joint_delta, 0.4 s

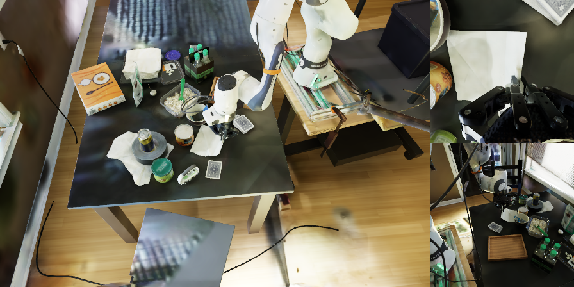R joints 21 32 2 -124 -5 157 -28, 510 229 62, 2 0 -100, -84 55 -1, 9. Camera 743 920 1121, -15 -53 -83, -96 27 0

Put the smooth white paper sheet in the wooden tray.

R495306500462542336615491
